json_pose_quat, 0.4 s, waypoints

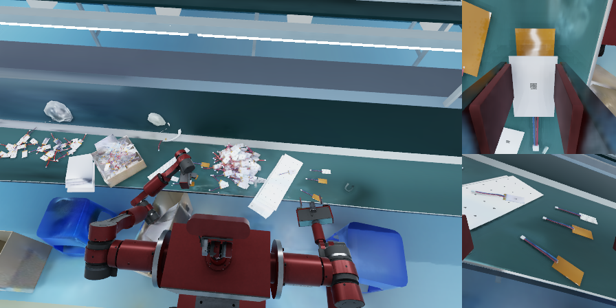R 390 -421 121, 94 0 -35, 10 -95 29, 92. L 479 240 38, 1 1 -100, -100 -7 -1, 26. Camera -136 -41 1335, 53 3 -84, 8 -100 1
{"right": {"position": [0.390, -0.421, 0.121], "rotation": [0.089, 0.811, 0.126, 0.564], "gripper": 0.092}, "left": {"position": [0.479, 0.240, 0.038], "rotation": [0.006, -0.733, 0.680, 0.001], "gripper": 0.026}}

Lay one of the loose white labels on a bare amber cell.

{"right": {"position": [0.390, -0.421, 0.122], "rotation": [0.089, 0.812, 0.126, 0.563]}, "left": {"position": [0.479, 0.237, 0.037], "rotation": [0.006, -0.732, 0.681, 0.001], "gripper": 0.021}}
